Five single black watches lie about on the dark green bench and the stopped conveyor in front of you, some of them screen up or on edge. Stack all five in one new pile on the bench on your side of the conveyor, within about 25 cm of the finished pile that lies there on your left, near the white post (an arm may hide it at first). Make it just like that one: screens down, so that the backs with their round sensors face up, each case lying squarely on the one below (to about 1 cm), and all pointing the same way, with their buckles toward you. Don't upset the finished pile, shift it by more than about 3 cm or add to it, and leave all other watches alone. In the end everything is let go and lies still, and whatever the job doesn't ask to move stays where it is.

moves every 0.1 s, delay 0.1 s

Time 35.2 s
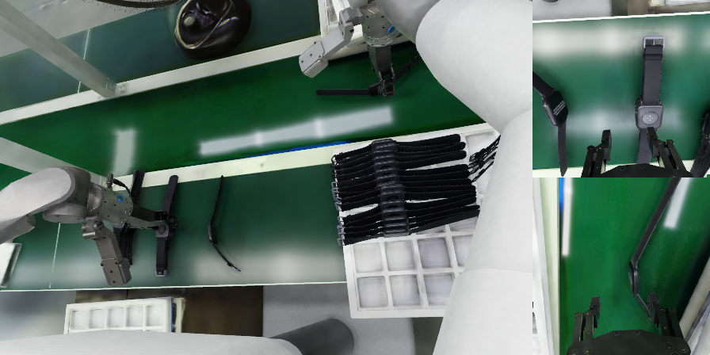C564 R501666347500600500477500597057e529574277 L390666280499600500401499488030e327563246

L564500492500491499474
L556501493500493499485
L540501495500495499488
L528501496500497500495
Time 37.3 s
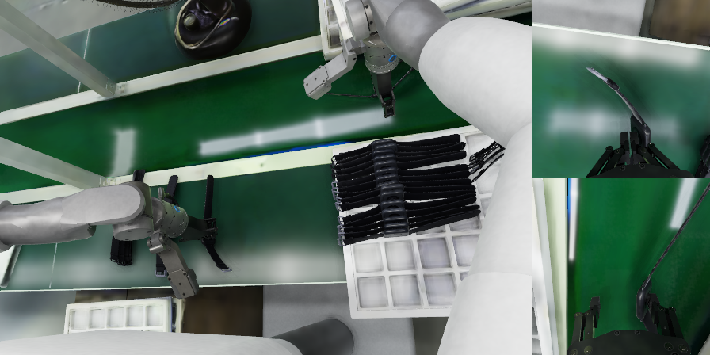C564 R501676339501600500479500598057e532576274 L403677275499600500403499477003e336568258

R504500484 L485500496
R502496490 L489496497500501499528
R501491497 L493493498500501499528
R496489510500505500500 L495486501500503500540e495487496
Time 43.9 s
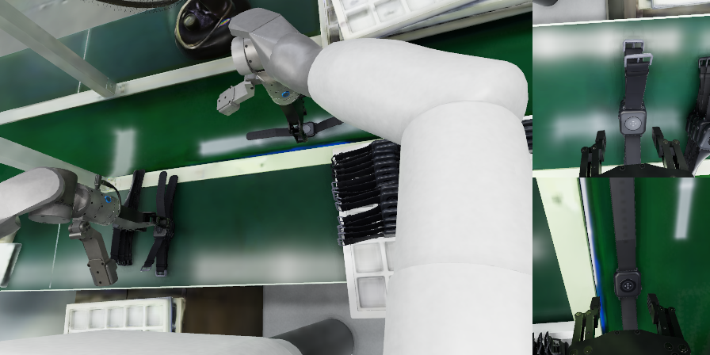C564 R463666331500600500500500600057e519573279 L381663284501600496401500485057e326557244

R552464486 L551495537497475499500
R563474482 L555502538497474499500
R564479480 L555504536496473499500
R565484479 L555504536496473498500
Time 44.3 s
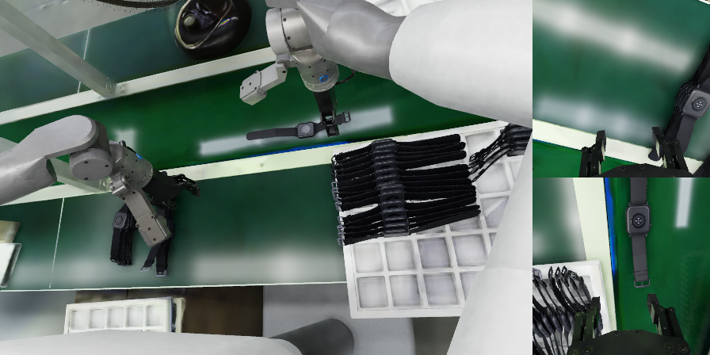C564 R487656323500600500500500600057e541563272 L403664298505600491415500447057e340560263

R565485479e550476467 L556504536497473497500
R565486479e545476463 L556505535497472497500
R566485481 L556505535497472497500
R559487482 L557504536498473496500
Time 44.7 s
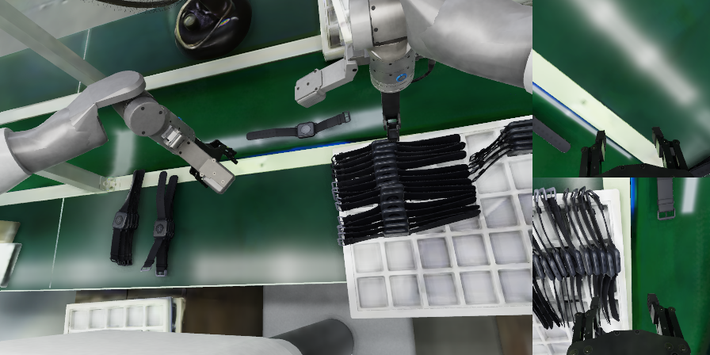C564 R512651315500600500499500600057e558557258 L425666312512599491443500418057e357567274

R550489484 L557504535498472495500
R535492489 L557505534498472495500
R525495492 L557505535498472495500
R512497496 L550504530499475495500
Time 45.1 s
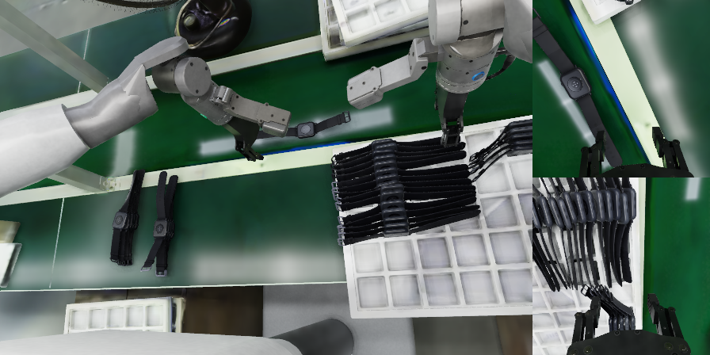C564 R525648311500600500500500600057e565554249 L447668326522598496480500402057e375575279

R505499499 L543503526499478496500
Re499492502 L530502518499485497500
Re499491502 L523501512500490497500
R502498502 L510501506500494499500
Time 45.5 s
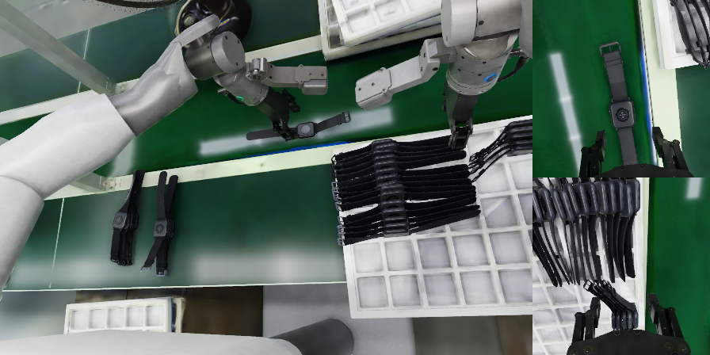C564 R526648310500600500500500600057e566553248 L458669333525597500499500400057e386579280

R501498501 L505500501
hold
hold
hold
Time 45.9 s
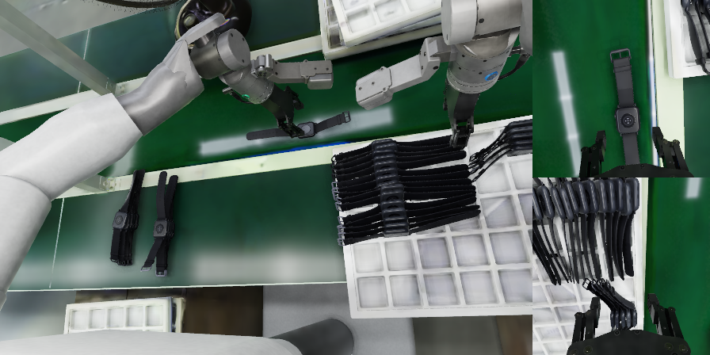C564 R526648310500600500500500600057e566552248 L459669333525597500501500400057e388580280

hold
hold
hold
hold
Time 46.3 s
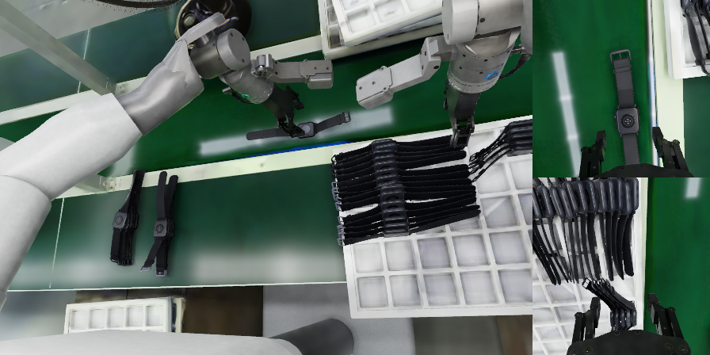C564 R526648310500600500500500600057e566552248 L459669333526597500501500400057e389580280

L501509500
L501520500
L501526499500499500500
L500526499500498500500
L500519499
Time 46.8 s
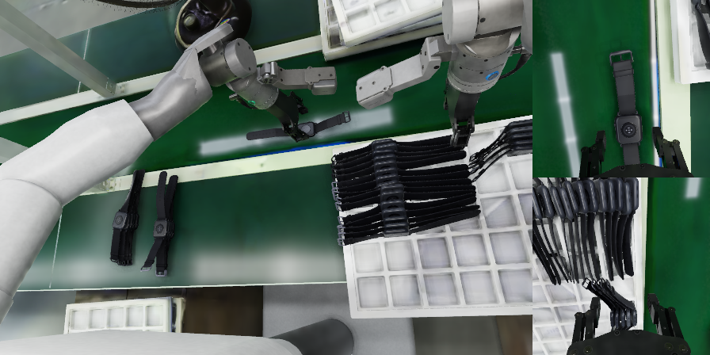C564 R526648310500600500500500600057e566551248 L460677333526596500502500400057e391583279

L499512499
L499505500500500500468
L499502501500500500468
L499501501500500500479
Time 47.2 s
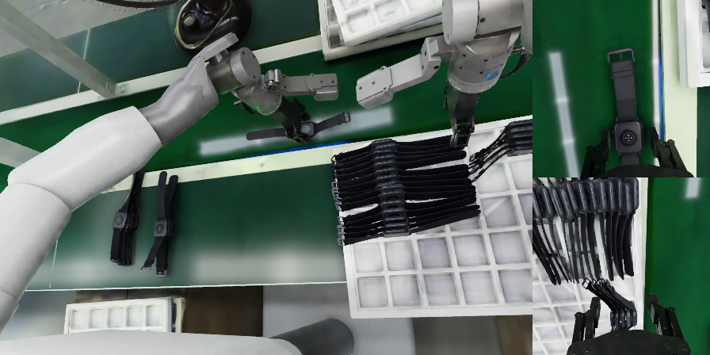C564 R526648310500600500500500600057e566551248 L460680333527596500503500400037e393585278

L500501500500500500489
L500500500500500501489
L500500500500500501489
hold
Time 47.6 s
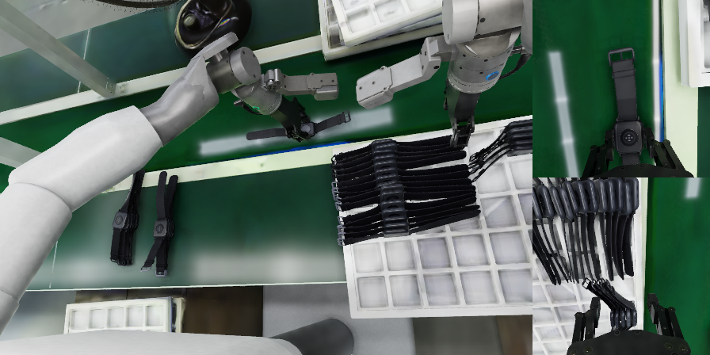C564 R526648310500600500500500600057e566551248 L460680333526597500503499400037e393585278

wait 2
L499489499
L498478499500501500490
L483471491501510499490
L468470481501519499490
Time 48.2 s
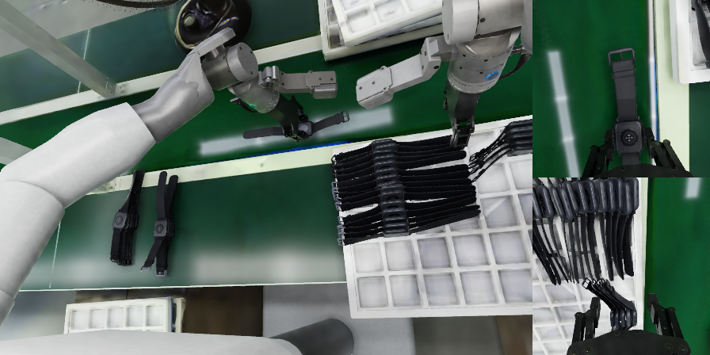C564 R526648310500600500500500600057e566551248 L456672329526596497493499400037e383581278

L450479472501527500490
L445485467501531500490
L440490464500532501490
L441489463500532501490
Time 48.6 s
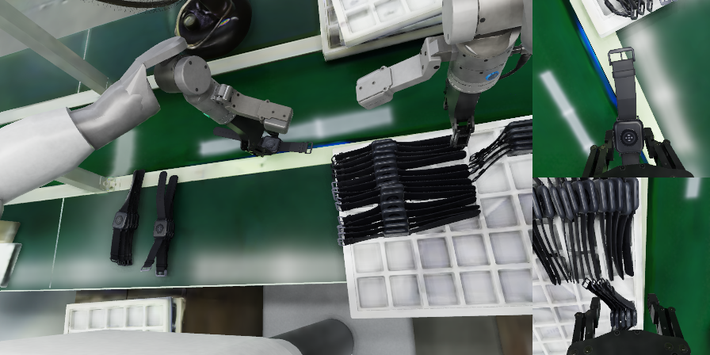C564 R526648310500600500500500600057e566551248 L437667317524596488455500411037e364574276

L441489463501532501490
L442490464501532500490
L442490464500532500490
L442490464500532500490e465474476
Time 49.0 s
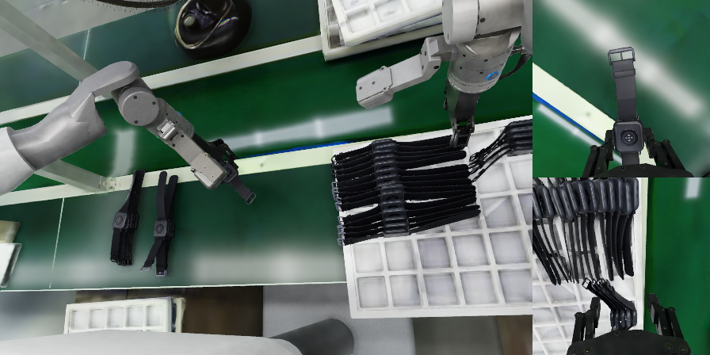C564 R526648310500600500500500600057e566551248 L410663300514596478415500447037e345564267

L442490463500532500490e468473474
L441490464501532501490
L449490469500528500490
L458491472500523500490
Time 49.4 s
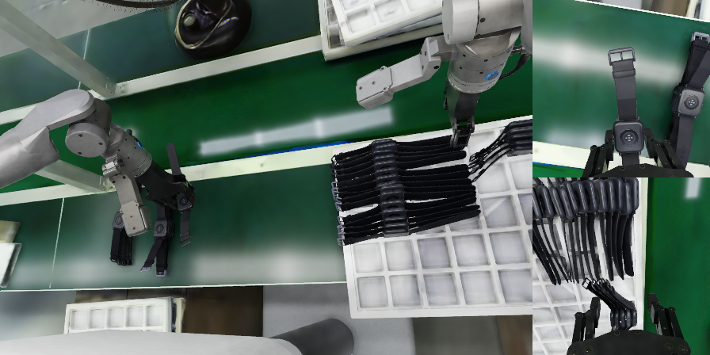C564 R526648310500600500500500600057e566551248 L390660287504596474401500485037e335558258

L470494481501516500490
L480496486500511499490e491489487
L491497495500505499490e497490496
L496498500
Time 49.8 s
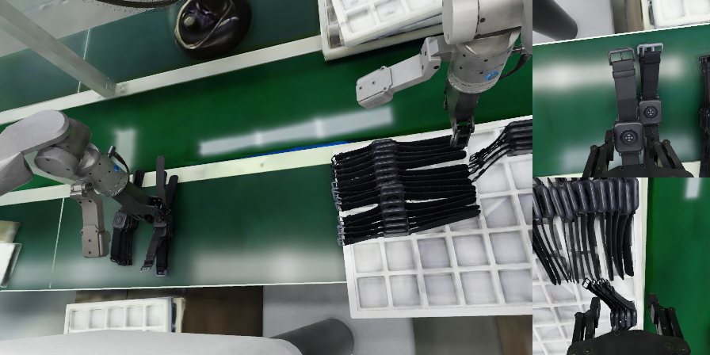C564 R526648310500600500500500600057e566551248 L380659281499597474400500503037e329555251

L501498502
hold
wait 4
L493504498
L486508495
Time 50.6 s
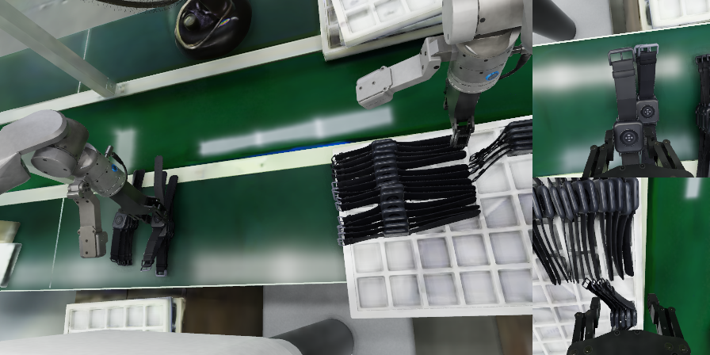C564 R526648310500600500500500600057e566551248 L380659281499597475400500503037e329554250

L481515491
L479520490
L485521492
L492519494
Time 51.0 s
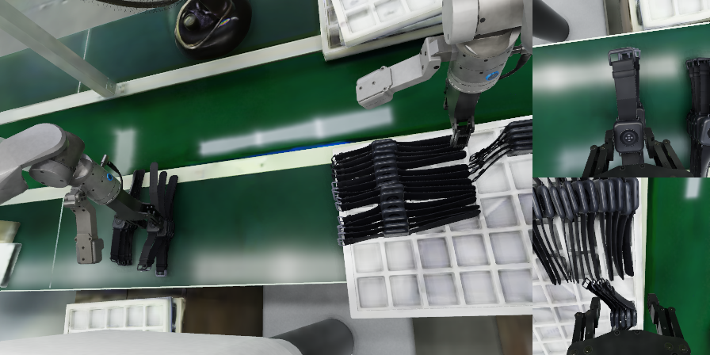C564 R526648310500600500500500600057e566551248 L373665279500597475400500502037e327556247

L497514497
L499510498
L499506498500500500522
L499503498500500500522
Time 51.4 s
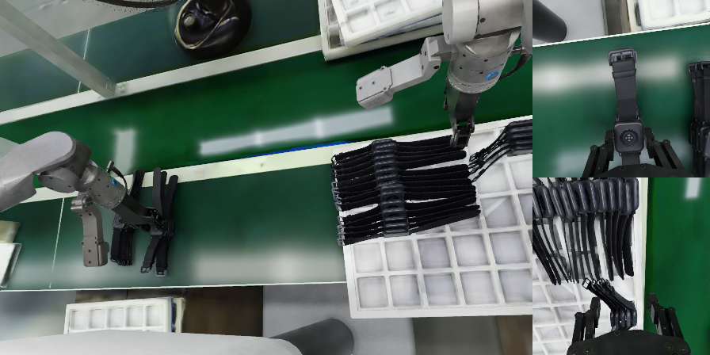C564 R526648310500600500500500600057e566551248 L372669279500597475400500502048e327558247

L499502498499500500516
L500501499
hold
hold
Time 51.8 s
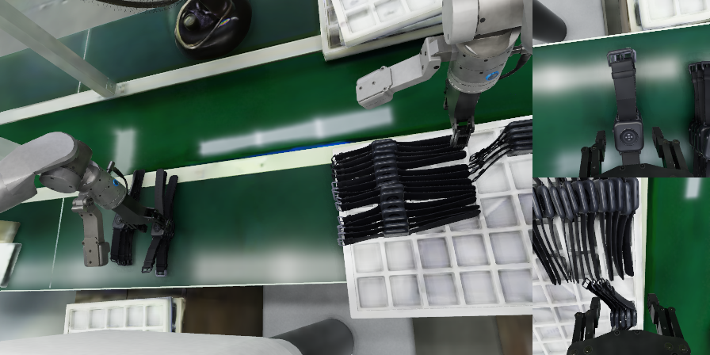C564 R526648310500600500500500600057e566551248 L372669279500597474400500502057e327558247

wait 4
L500490500
L500480500
L506465502
L511455502
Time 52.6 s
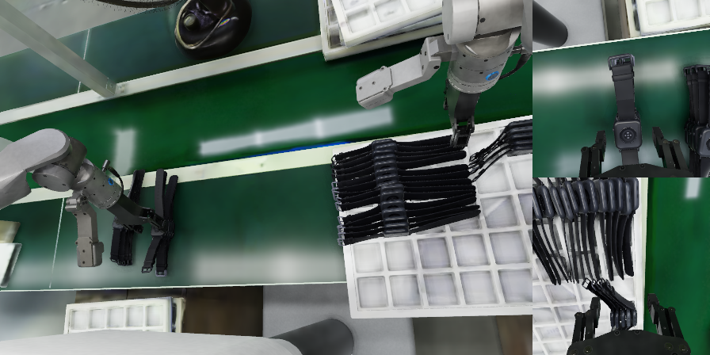C564 R526648310500600500500500600057e566551248 L373662277499596472400500502057e326555246

L518456504
L522460505
L520471504
L515480504e506479508
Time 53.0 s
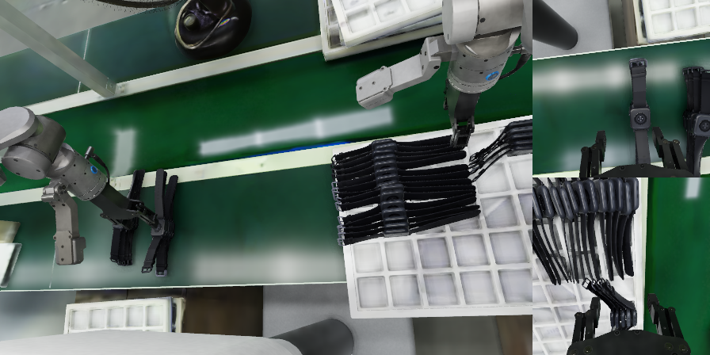C564 R526648310500600500500500600057e566551248 L380647277500596473400500502057e326550245

L507490502e505483506
L501495503
L500498501
hold
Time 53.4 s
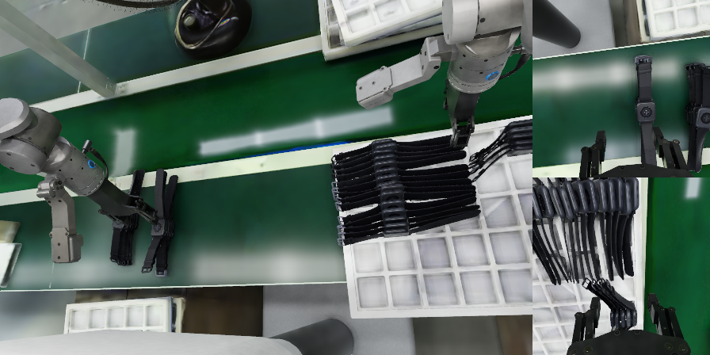C564 R526648310500600500500500600057e566551248 L382645278499596474400500503057e327546247

hold
hold
hold
hold
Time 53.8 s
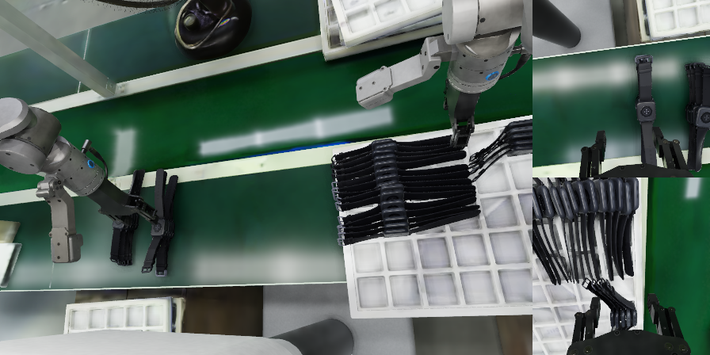C564 R526648310500600500500500600057e566551248 L382644278500597474400500503057e327546247

hold
hold
hold
hold
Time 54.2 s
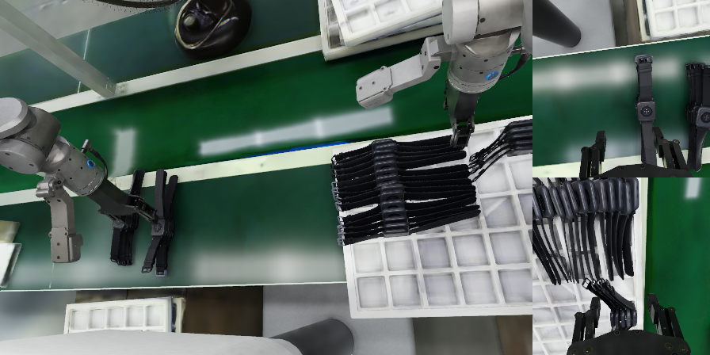C564 R526648310500600500500500600057e566551248 L382644278500597474400500503057e327546247

hold
hold
hold
hold
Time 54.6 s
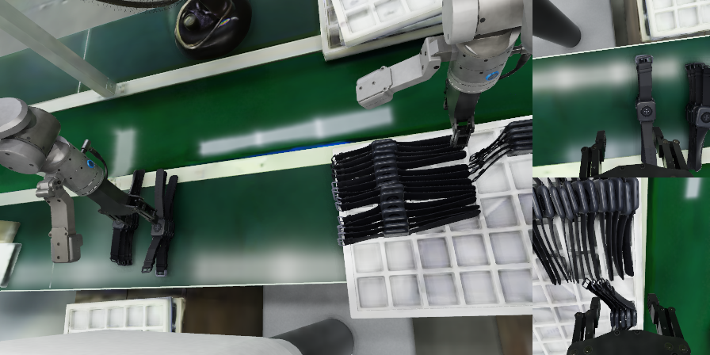C564 R526648310500600500500500600057e566551248 L382644278500597474400500503057e327546247

done
